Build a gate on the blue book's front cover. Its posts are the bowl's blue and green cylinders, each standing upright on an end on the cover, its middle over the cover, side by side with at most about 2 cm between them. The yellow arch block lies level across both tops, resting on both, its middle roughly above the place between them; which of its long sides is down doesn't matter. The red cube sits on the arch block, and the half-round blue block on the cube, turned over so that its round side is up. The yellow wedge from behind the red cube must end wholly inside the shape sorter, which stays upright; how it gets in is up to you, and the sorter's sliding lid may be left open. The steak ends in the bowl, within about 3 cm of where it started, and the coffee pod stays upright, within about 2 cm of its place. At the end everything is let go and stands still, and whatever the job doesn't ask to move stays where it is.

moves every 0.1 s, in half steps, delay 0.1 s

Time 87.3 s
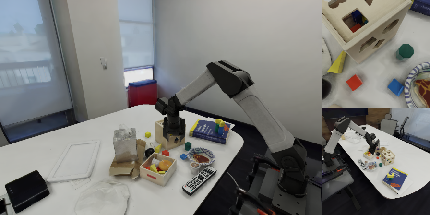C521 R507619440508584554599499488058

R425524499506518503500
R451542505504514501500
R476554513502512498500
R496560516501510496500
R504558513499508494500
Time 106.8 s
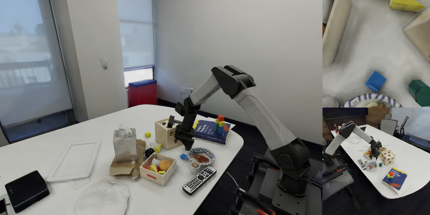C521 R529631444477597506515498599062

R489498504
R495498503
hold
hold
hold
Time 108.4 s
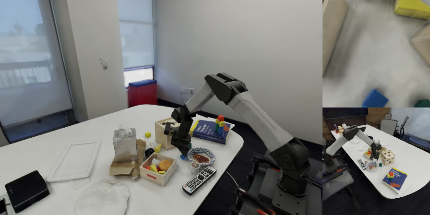C521 R524642445476597507513496599062

R498514500
R496514501
R496514501
R496516499
R496518497
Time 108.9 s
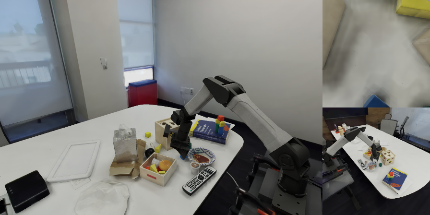C521 R523645445476597507513496599062

R496518499
R498512498
R498504498
hold
hold
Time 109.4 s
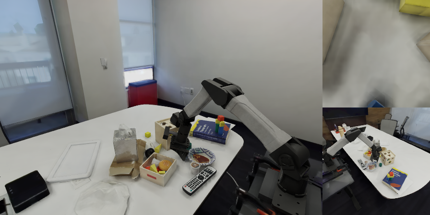C521 R522648445476597506513497599062

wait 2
R500500500500502498470
R500500500500502498470
R502500500500502498484
R504502499498500498506
R505502497
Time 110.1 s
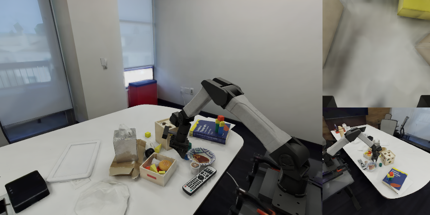C521 R522647445475597507514497599033

R505502497
R474464508506500503500
R443428518511500508500
R441390517513500510500
R453360515513502510500
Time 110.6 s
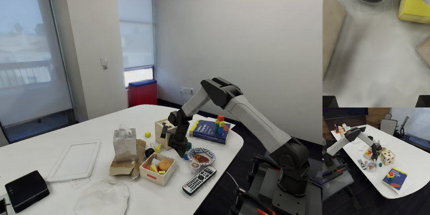C521 R519645445476597506514497599032

R489342519509502509500
R507332535511504510500
R532360545511502510500
R555392551509502509500
R570424547505500507500
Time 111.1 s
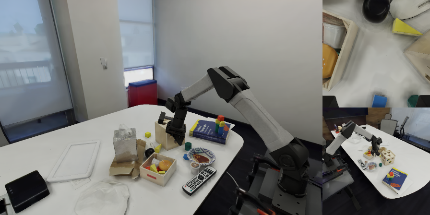C521 R519624444477597506515497599032

R577450542503498505500
R571462539503494507500
R570466535501492506500
R573474535501492506500
R575482538503492509500
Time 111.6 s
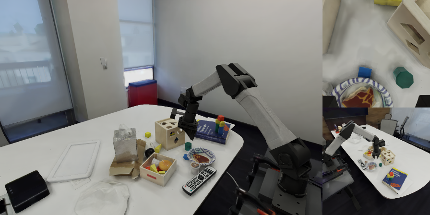C521 R536622451480598503517500598032

R575490540503492509500
R572506535501492508500
R568522531501492508500
R565538528499492508500
R565550528499492506500
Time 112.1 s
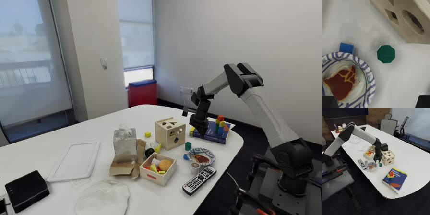C521 R551624458479598504518500598032

R564552530501492506500
R557542535503492507500
R555538539505492509500
R551536538505494509500
R544534531505494507500
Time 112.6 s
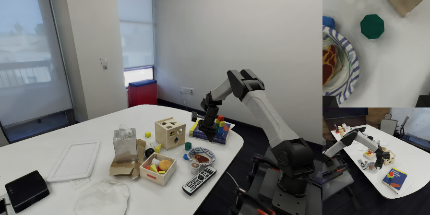C521 R564634463478598502517502599032

R529536523503494507500
R516534517503494507500
R508532515503494507500
R504526511503494507500
R504520511503496507500
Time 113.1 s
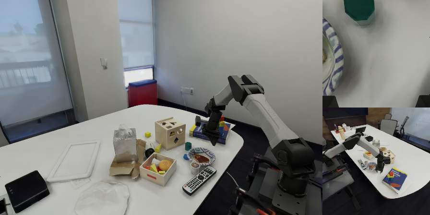C521 R569643465478598502516502599032

R504514511503496507500
R504514511503498507500
R502516510503498507500
R503516509503498507500
R505512509503498507500
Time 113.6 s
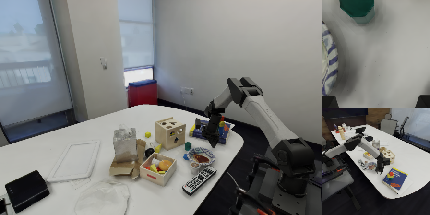C521 R569646466478597502515501599032

R503506509503498507500
R503504507501498506500
R505502507501498506500
R503500507501498506500
R503500505501498506500
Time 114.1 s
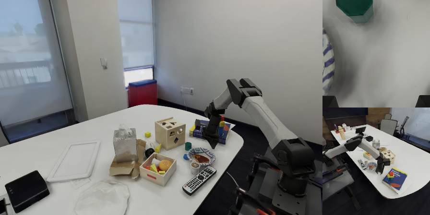C521 R569648466478597503515501599032

R503498505501498506500
R503498505
R501498504
hold
hold
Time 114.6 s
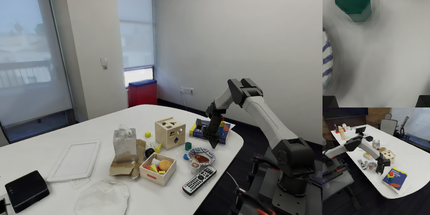C521 R570648467475597503514501599032

hold
hold
R500502498500500500530
R500502498500500500530
R500500498500500500516
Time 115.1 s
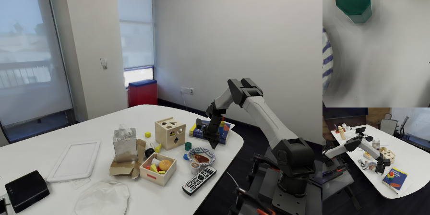C521 R570648467475597503514501599055

hold
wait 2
R499458504504500501500
R498414510506500501500
R490374498508502503500
R478336497513504506500
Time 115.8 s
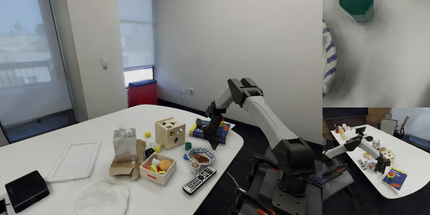C521 R570645465475597501514503599062

R456326485518508515500
R437336464515514519500
R422382444509514522508
R417420433503514521508
R424444428499514520500
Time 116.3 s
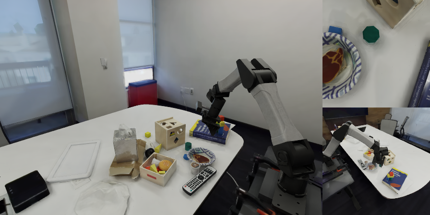C521 R563619461467594511518495598068

R448458444498514516500
R449470448500514516500
R444480445501516518500
R438488432497516518500
R448486442494512513500
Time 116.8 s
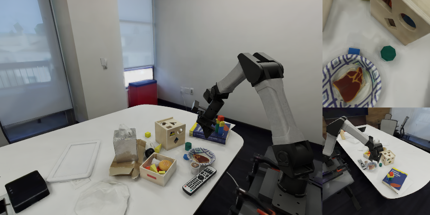C521 R552618451459590514525496597070

R455496461494512511500
R465502480499510508500
R466508483499510506500
R469514477497508504500
R475516476495506503500
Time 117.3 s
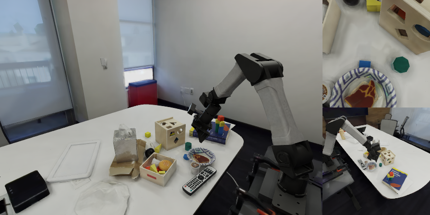C521 R545620446455588516529498596070

R483520479494506501500
R486520484494504499500
R488524484492504499500
R486524486494502499500
R485520492
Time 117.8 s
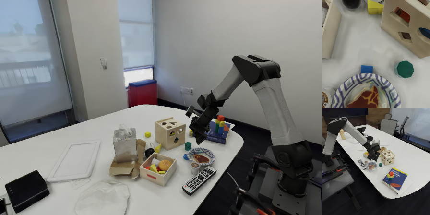C521 R542623445454587516531499595070

R485514494
R489510492
R491504495
R491500495
R490500497
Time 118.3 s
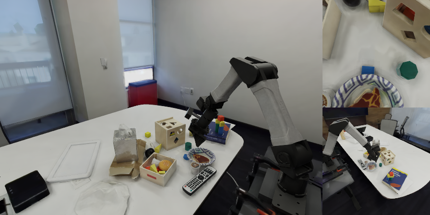C521 R541626445454587515530499595070

R490500497
R490500497
R492500497
R496500499
hold
hold
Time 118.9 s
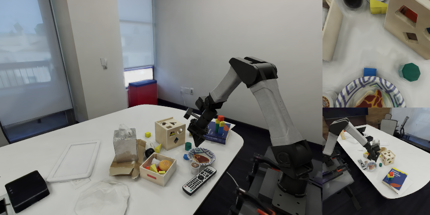C521 R540626444454587515531500595070

hold
R502500502500502498492
R502498502500502498492
hold
R500498502
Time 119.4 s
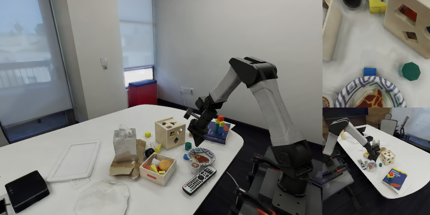C521 R540626444454588515532501595062

R497466508504500501500
R494434511
R483434507504496488500
R466436509507492479500
R452450511511488469500
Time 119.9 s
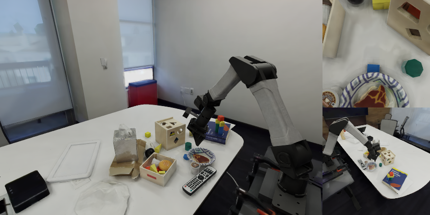C521 R540623443459591510531503595062

R450470509512488463500
R459498506509490457500
R468522497503494452500
R484540498502496458500
R491542507505498470500
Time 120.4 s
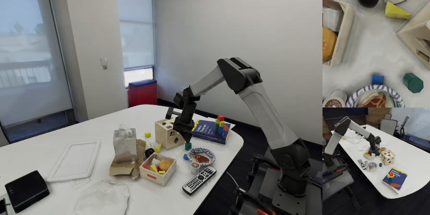C521 R527620442480598509519494598062

R503536509505500479500
R505528509502502484500
R503516505502502488500
R502514502501502494500
R502512500
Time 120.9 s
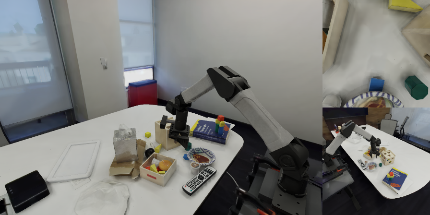C521 R525627443493599511517490598062

R504516501
R502520500
R502520500
R502520500
R504516499
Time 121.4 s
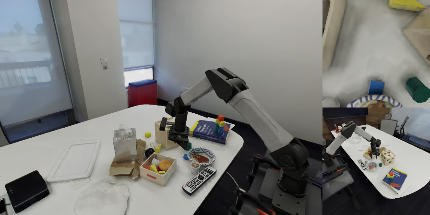C521 R525629443493599512517490598062

R504510499
R504506499
R502504498
R502504498
R504504499
R504504499
R504504499
R504504499
R505504497
R505502497
R505502497
R505502497
R502514500
R499524504498498498500
R499534508
